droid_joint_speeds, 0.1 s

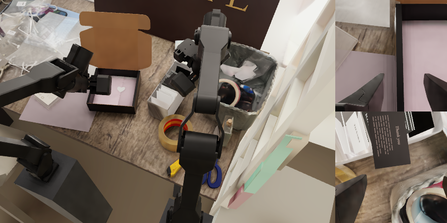R joints 13 107 102 -69 -10 -53, 395 -113 173, 22 22 -95, 90 -41 12, 70. L joints -10 70 40 -31 -14 -23, 292 223 88, 52 15 -84, 30 -96 1, 35. Camera -137 -240 882, 47 19 -86, 38 -92 0

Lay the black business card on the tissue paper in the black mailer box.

[0.04, 0.15, 0.18, -0.16, -0.03, -0.14, 0.18, 0.00, 0.00, 0.00, 0.00, 0.00, 0.00, 0.59]
